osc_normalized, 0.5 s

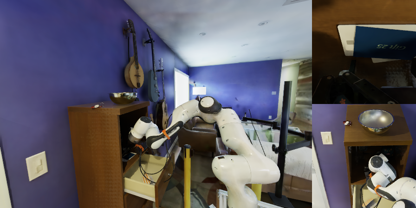R 717 -49 227, 60 2 -80, -3 100 0, 84. Camera 113 620 695, 43 -89 -12, -90 -43 -4

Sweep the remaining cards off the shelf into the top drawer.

[-0.208, -0.013, -0.003, 0.007, 0.050, 0.003, -0.94]
